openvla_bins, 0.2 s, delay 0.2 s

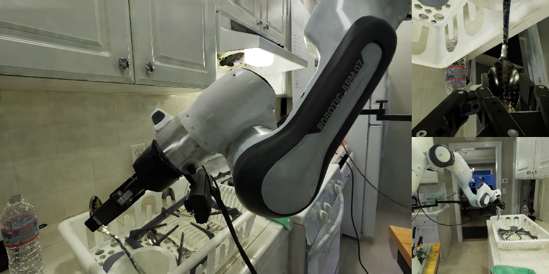R -179 136 343, -76 65 12, -4 13 -99, 40. Camera 385, -3 -99 -15

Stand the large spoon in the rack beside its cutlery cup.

131 136 129 129 129 128 1
